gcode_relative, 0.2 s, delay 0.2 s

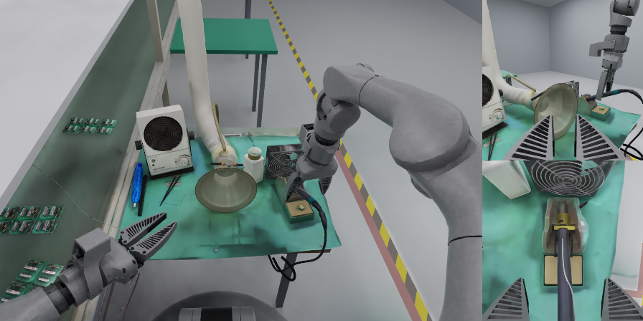R 628 -255 107, 12 2 -99, 20 -98 0, 103. L 468 115 192, 74 -65 -14, -66 -75 0, 29. Camera 14 -24 816, 73 -5 -68, -4 -100 3

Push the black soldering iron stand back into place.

T1 G91 G1 X1.7 Y1.3 Z-13.5 A-0.1 B-0.1 C0.0 S103.8
T2 G91 G1 X0.0 Y0.0 Z0.0 A0.0 B0.0 C0.0 S30.5
